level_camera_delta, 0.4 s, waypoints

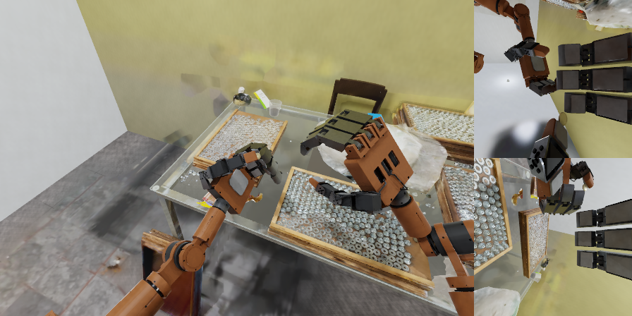R 204 410 417, -42 76 49, -12 49 -86, 57, tips -135 -48 135, -158 -114 132, -135 -143 130, -111 -168 117. L 64 394 442, 56 -69 -45, 82 39 43, 17, tips -133 66 123, -122 94 117, -90 111 117, -65 134 105. Base. Camera 649, 0 67 74, 100 0 0

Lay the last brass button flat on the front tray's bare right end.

R372461502524481509499t500500500m501500500r500500500 L500500500500500500499t500500500i500500500m500500500r500500500 B500500503
